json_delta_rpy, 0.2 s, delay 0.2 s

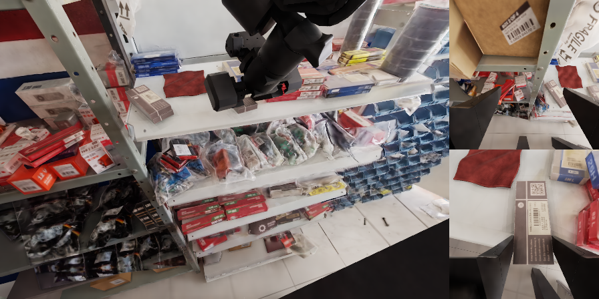R 383 -48 23, 59 13 -80, 19 -98 -1, 45. L 348 308 292, 77 -1 -63, 0 -100 1, 86. Camera 46 79 232, 68 -17 -71, -25 -97 0

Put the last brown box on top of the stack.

{"right": {"position": {"x": -0.7, "y": 5.6, "z": 9.1}, "grip": 0.00}}
